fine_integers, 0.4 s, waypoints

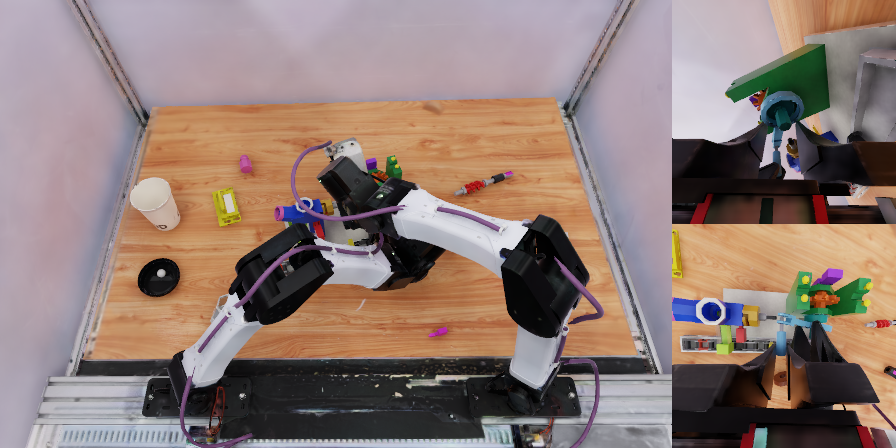R 338 -1 144, 68 15 -72, 32 -94 10, 14. L 380 -47 100, 95 14 -27, -30 29 -91, 44. Camera -179 3 955, 51 4 -86, 1 -100 -4
33810,-93,14353,-28361,-5241,-11723,1401,38010,-4677,9963,-12202,14702,-7534,4392

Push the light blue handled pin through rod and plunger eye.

33015,425,14758,-28154,-5187,-11839,0,38493,-3753,10602,-12238,14273,-7416,112
